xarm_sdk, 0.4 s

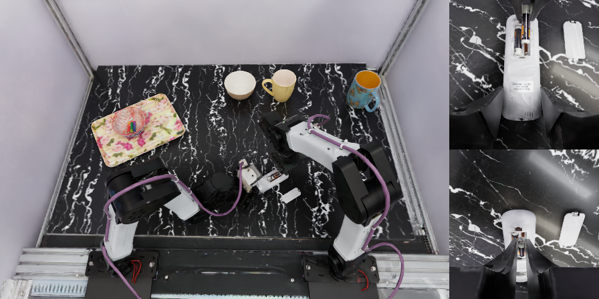R 286 -164 53, 19 -26 -95, -85 -52 -2, 10. L 240 -80 19, 49 -80 -35, -85 -53 1, 46. Camera -160 -26 952, 50 5 -87, 3 -100 -4
right.set_servo_cartesian([286.1, -163.7, 52.8, -178.5, -18.5, -58.8])
right.set_gripper_position(94)
left.set_servo_cartesian([239.8, -80.0, 18.6, 178.9, -69.7, -57.0])
left.set_gripper_position(458)

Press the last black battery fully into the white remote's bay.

right.set_servo_cartesian([283.5, -163.4, 40.2, -178.4, -18.5, -58.7])
right.set_gripper_position(0)
left.set_servo_cartesian([237.9, -79.1, 17.1, 179.8, -68.4, -58.2])
left.set_gripper_position(292)
